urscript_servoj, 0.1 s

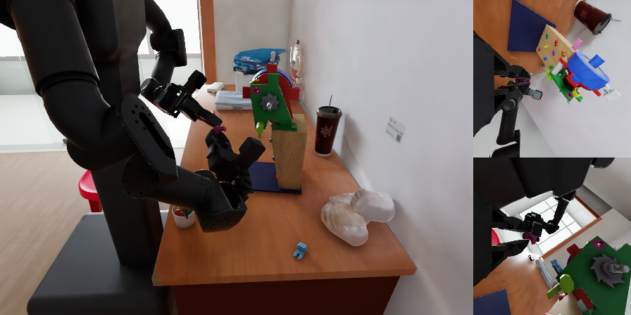R joints 149 -143 -99 -70 -75 -18 79, 272 -18 179, -23 94 25, 78 33 -53, 19. L joints 152 126 71 -118 66 -52 18, 275 14 207, 72 -68 -14, -37 -55 74, 9. Camera 307 -780 552, 3 86 -51, 100 -4 -1
servoj([2.6034, -2.4894, -1.7274, -1.2155, -1.3046, -0.3161, 1.3736]) # right
rq_move(204) # right
servoj([2.6598, 2.1985, 1.2468, -2.0665, 1.1591, -0.9054, 0.3129]) # left
rq_move(231) # left

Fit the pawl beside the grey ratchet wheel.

rq_move(223) # right
rq_move(242) # left
